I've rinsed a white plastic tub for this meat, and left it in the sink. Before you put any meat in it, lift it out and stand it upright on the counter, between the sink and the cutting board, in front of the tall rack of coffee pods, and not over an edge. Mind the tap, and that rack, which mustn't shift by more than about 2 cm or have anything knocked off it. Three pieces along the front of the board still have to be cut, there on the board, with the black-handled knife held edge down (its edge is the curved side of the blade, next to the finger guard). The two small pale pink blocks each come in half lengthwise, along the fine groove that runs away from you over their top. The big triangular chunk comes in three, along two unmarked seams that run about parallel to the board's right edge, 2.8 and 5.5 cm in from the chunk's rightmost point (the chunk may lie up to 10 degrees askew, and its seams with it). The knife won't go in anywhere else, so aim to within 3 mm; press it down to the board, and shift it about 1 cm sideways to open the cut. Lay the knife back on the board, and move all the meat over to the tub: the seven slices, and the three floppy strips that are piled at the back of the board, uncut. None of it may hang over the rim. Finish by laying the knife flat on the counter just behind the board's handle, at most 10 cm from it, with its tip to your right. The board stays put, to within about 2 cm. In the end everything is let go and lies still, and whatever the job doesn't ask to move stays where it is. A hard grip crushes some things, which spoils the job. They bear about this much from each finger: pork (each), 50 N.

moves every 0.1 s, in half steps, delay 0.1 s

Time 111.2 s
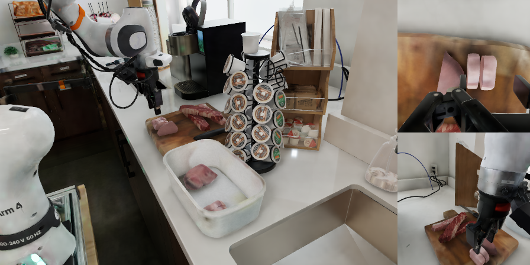C530 R449603473500600503450497587061e404476379

R491524506492502501500
R492522503492500499500
R494516501494500499500
R498508500
hold
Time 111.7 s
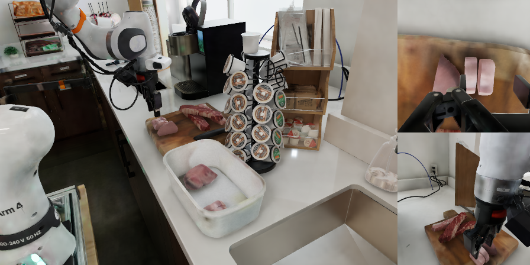C530 R448607474500600500450500586061e403477382

R501494496
R501492496
R501494496
R499496494
R499496494
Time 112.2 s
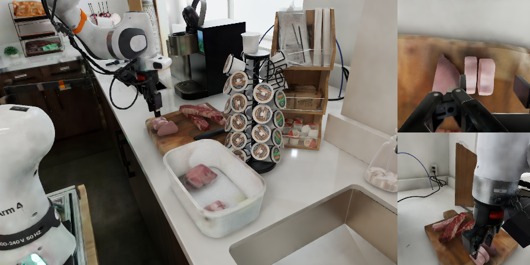C530 R449607474500600499450500587061e403478383

R497496494
R497496496
R497496496
R497498494
R497500494
R497502494
